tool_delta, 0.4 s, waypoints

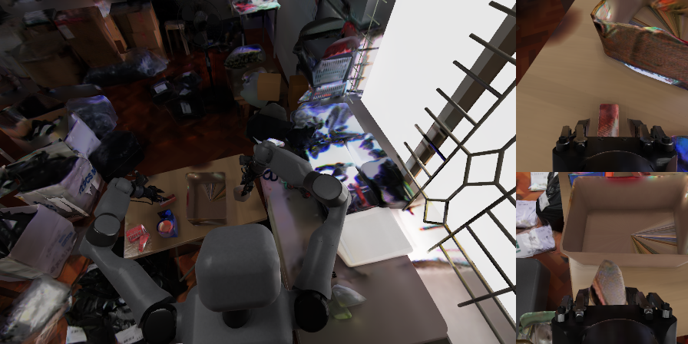R -106 1028 698, -42 91 -7, -16 0 99, 49. L -548 1152 760, 35 85 40, 62 12 -77, 55. Camera 1223, -2 78 63, 100 2 0

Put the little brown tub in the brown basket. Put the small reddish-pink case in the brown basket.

R500500500500500500456 L481500542499500501502
